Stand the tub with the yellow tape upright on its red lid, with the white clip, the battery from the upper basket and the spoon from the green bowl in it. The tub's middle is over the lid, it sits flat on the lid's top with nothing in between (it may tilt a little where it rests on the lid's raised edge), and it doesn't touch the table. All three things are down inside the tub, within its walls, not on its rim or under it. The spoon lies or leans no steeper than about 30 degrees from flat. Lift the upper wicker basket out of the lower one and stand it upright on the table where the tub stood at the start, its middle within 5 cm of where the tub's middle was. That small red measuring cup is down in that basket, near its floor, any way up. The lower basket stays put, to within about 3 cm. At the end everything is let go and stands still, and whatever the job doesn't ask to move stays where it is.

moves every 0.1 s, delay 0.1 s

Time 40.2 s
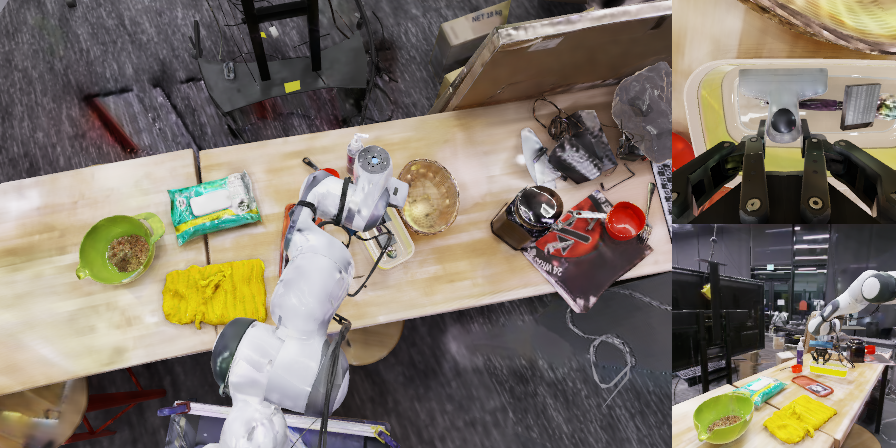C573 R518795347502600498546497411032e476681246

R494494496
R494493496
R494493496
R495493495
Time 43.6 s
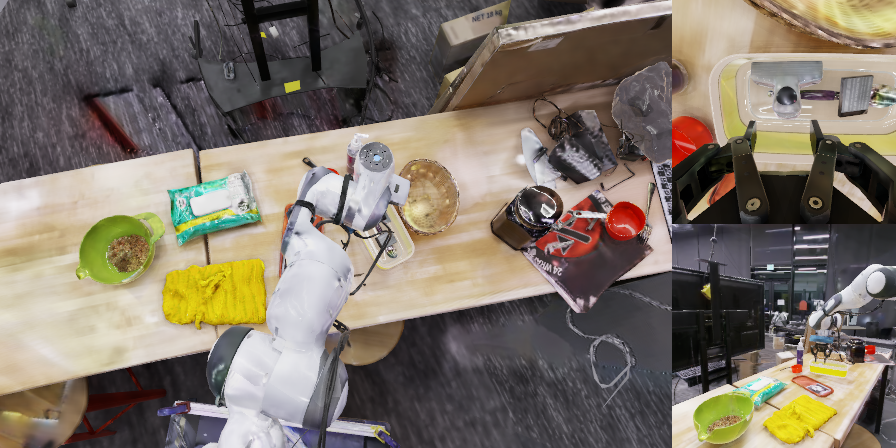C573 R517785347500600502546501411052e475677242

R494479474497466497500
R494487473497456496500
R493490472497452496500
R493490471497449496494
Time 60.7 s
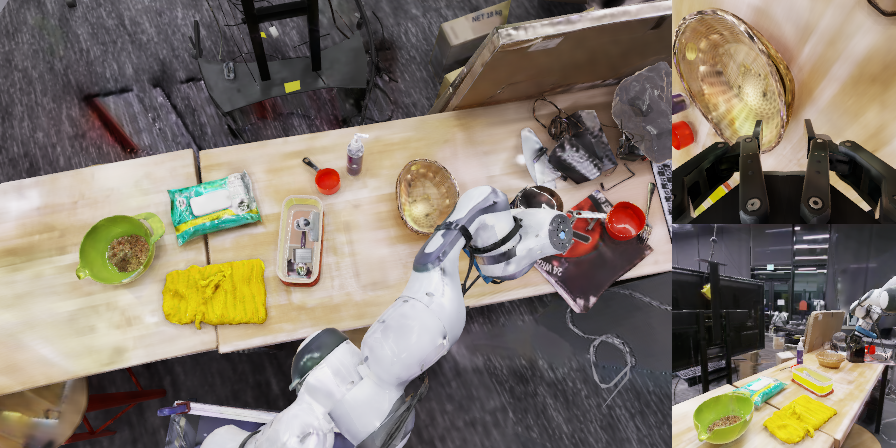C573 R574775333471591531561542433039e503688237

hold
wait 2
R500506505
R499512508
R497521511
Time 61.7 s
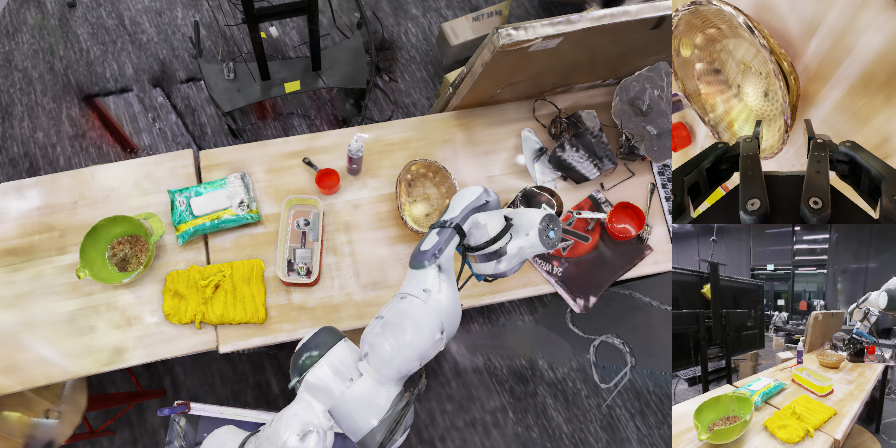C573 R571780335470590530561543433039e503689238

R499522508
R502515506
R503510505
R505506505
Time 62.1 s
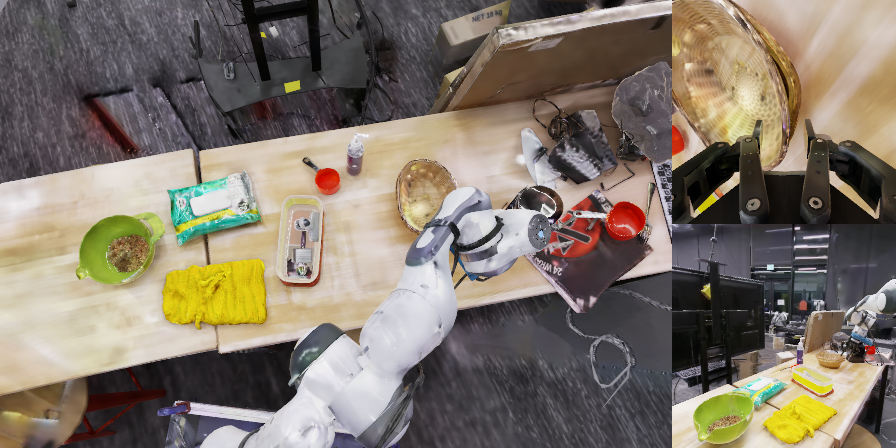C573 R569786336470591530561542433039e503690240

R505505505
R505505505501500499461
R505505505501500499461
R505505505501500499464
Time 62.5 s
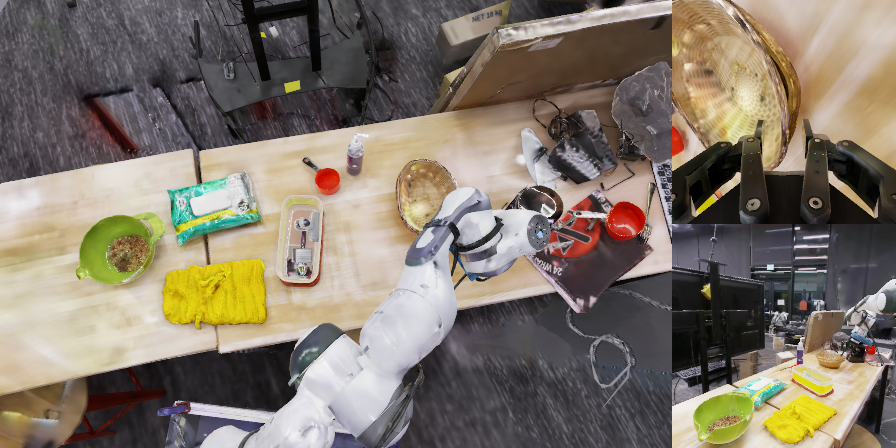C573 R569786336471591531562542434031e503690240

R504504504501500500474
R503503503500500500484
R503501503500500500493
R503499502
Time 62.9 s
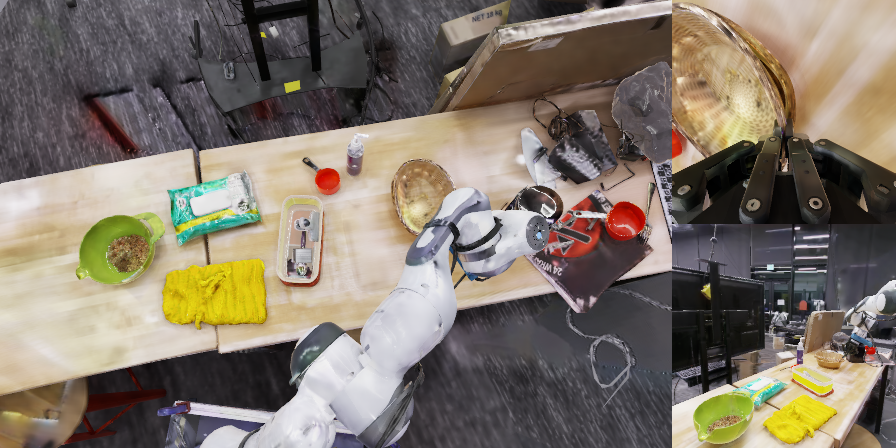C573 R570787337471590531562543434004e503691240

R503498502
R502498501
hold
hold
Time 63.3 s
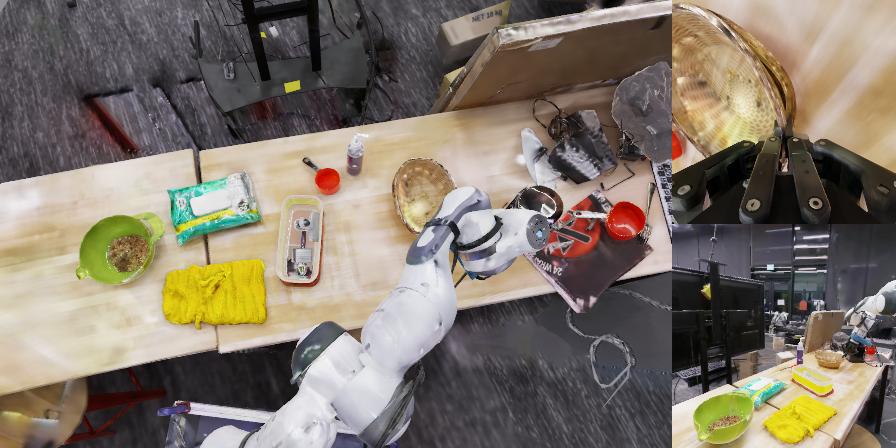C573 R570787337471590532562543434004e504692241

R499499498
R499500497
R499500497
R499500497
R499500498
hold
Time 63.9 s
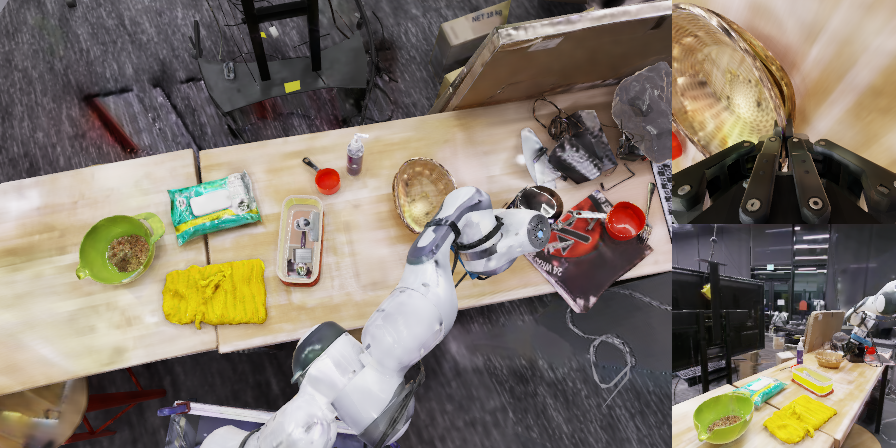C573 R570787337471590531562543434004e504692241

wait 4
R500493499
R500487499
R500469499
R499453498
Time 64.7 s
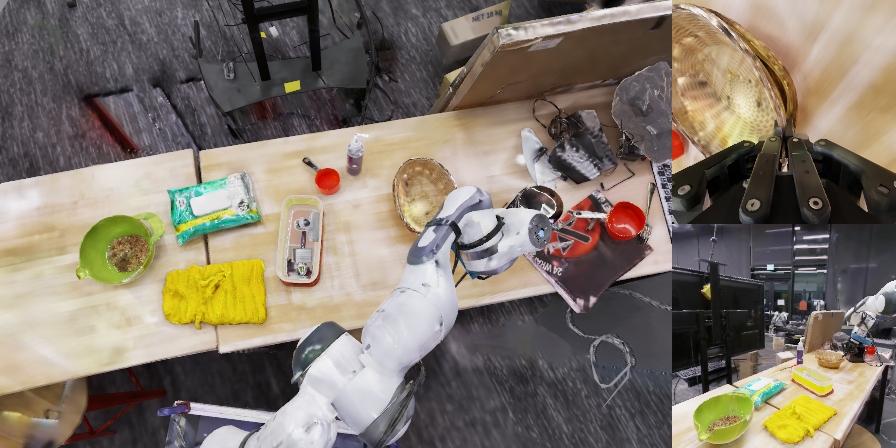C573 R570786338471590531561543434004e504691240

R490439492
R480431486
R458443473500497499496
R439459462499494499496
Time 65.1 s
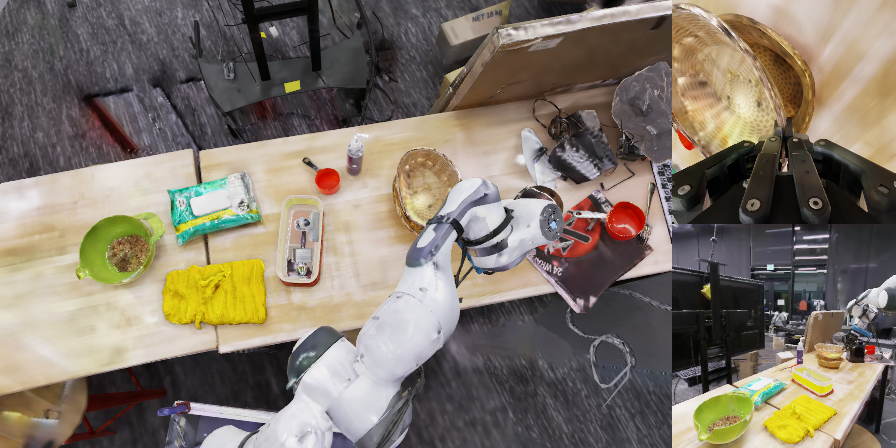C573 R569770337470590532562543434004e501686237

R420480451499492500496
R408494445499491500496
R413511446500492499496
R421524448501492497496
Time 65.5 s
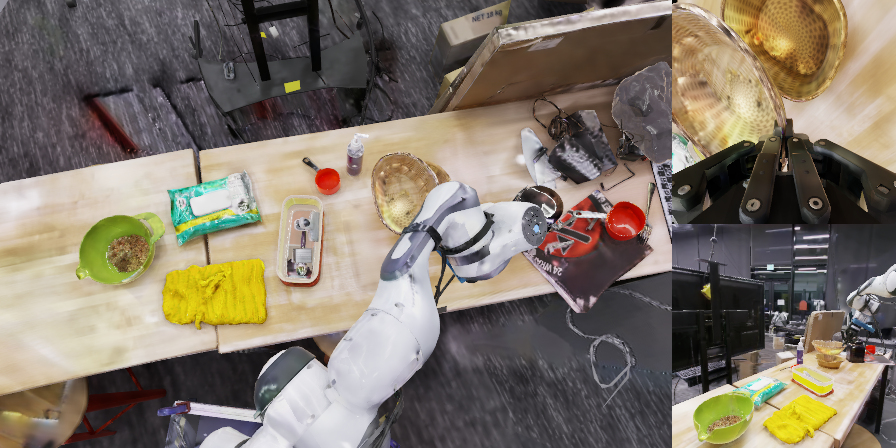C573 R550762328466590528565544438004e491674228

R442539458502495496497
R459550467502497496496
R476551478503499497497
R487547487503499498496
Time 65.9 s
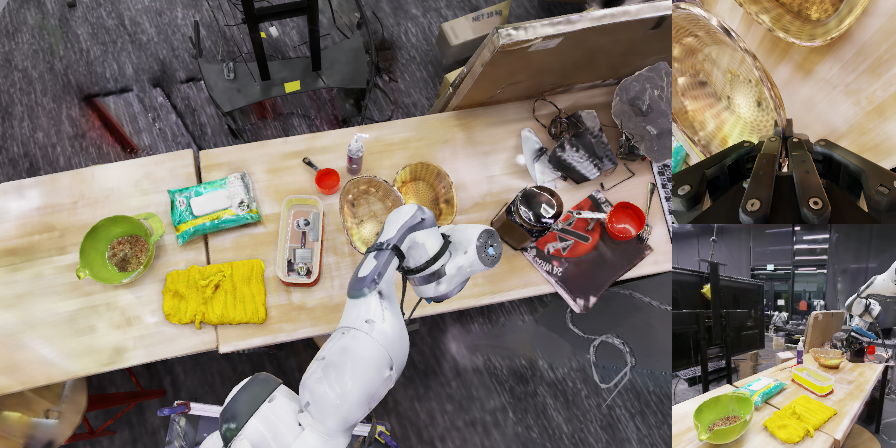C573 R534773318466591525568542440004e482666221

R494534494504500498496
R498524499504500498497
R499518503504500498497
R500515504504500498497
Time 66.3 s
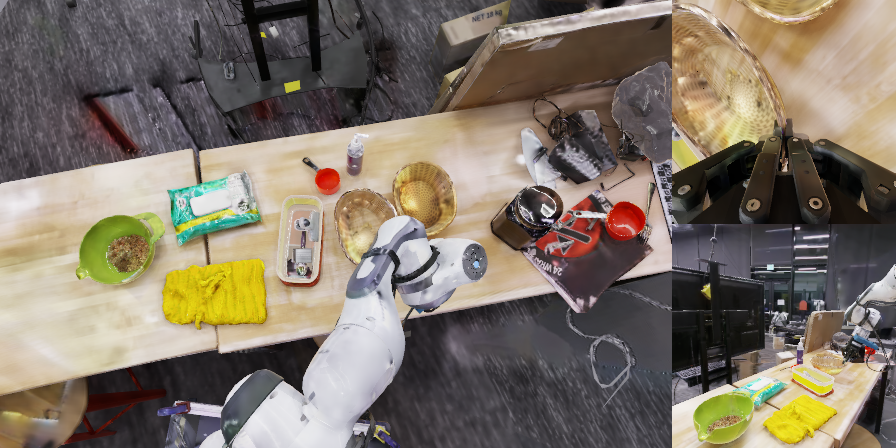C573 R532784315466591524569542441004e483667222

R500514504503500498497
R500514503503500498497
R500510503503500498497
R500506503504500498497
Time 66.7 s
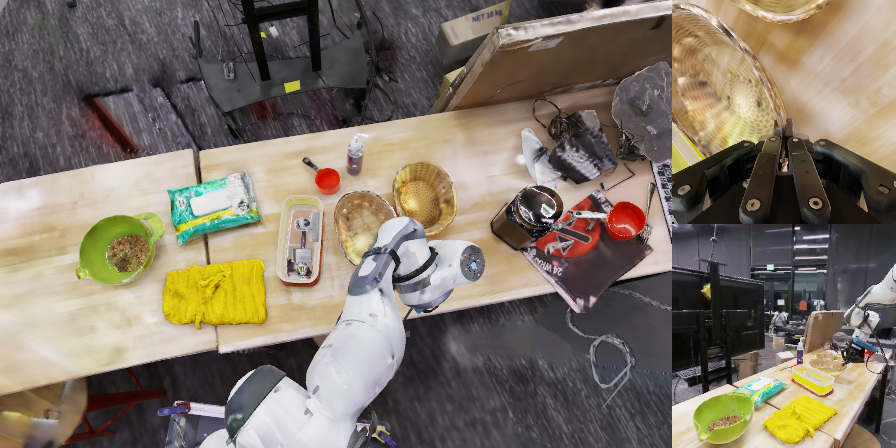C573 R532787315466591524569542441004e484668224

R499503503504500498497
R499502503504500498497
R499501502503500498497
R500502502503500498497
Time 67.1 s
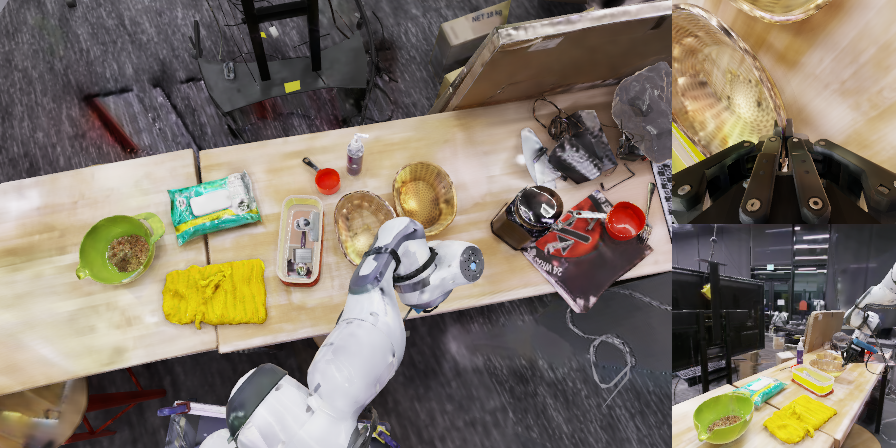C573 R532788315466591525569542441004e484668224

R499501501503500498497
hold
R498501499
R499501498
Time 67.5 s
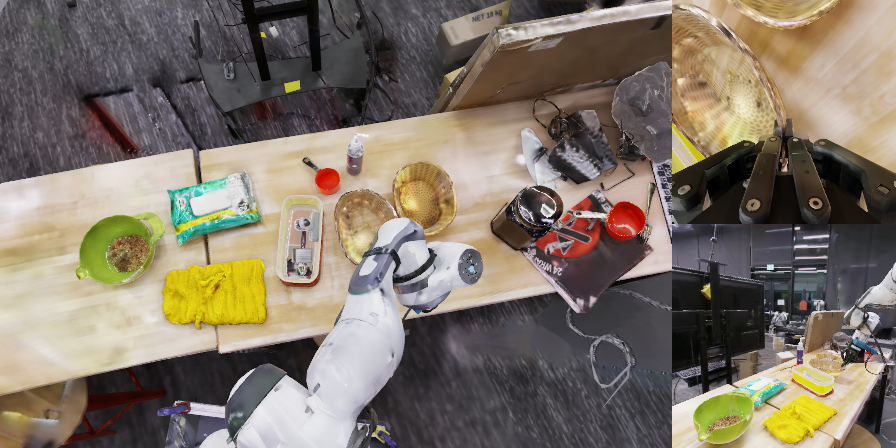C573 R532788316467590527569543442004e484668224

R499501498
R499501498
R499501499
R499501499
